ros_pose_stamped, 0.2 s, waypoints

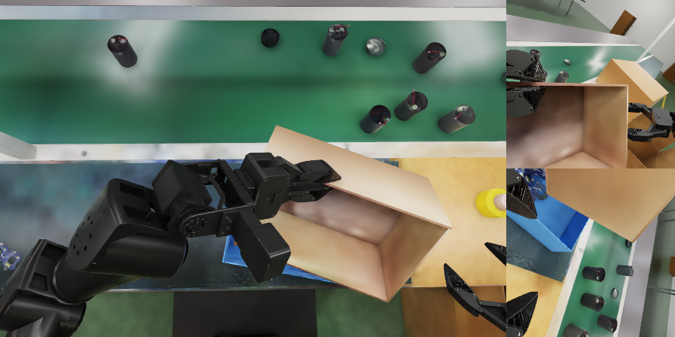R 271 -443 233, 75 31 -59, 40 -91 3, 92. L 396 -148 380, 14 -88 -45, -67 25 -70, 4. Camera 311 -6 865, 21 -2 -98, -1 -100 2
right_pose: {position: {x: 0.2712, y: -0.4431, z: 0.2333}, orientation: {x: -0.869, y: -0.191, z: -0.449, w: 0.079}}
right_gripper: {position: 0.0924}
left_pose: {position: {x: 0.3963, y: -0.1481, z: 0.3801}, orientation: {x: 0.345, y: -0.779, z: 0.507, w: 0.132}}
left_gripper: {position: 0.0041}

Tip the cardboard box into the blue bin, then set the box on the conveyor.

left_pose: {position: {x: 0.4048, y: -0.1529, z: 0.3793}, orientation: {x: 0.358, y: -0.765, z: 0.515, w: 0.147}}
left_gripper: {position: 0.0000}
